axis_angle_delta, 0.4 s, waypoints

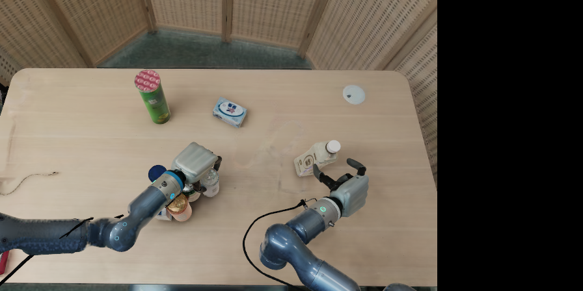R 466 -330 173, 93 23 -30, 22 -97 -7, 84, tips -21 77 130, -34 149 139, -38 86 86, -50 82 73, -63 83 57. L 435 -16 118, -20 -37 -91, 88 -47 -1, 52, tips -2 87 126, 11 136 143, 18 81 83, 34 79 73, 50 86 61. Camera 216 -49 910, 37 1 -93, 3 -100 0

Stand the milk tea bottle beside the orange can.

right position: 3.0 0.9 -1.0; rotation: 0.30 -0.71 -0.63 0.8; gripper: 7.7; thumb: 0.0 0.1 0.0; index: 0.0 -0.1 0.0
left position: 0.0 0.2 0.6; rotation: 0.39 0.87 0.31 0.1; gripper: 6.8; thumb: 0.0 -0.4 0.3; index: -0.1 0.4 0.0
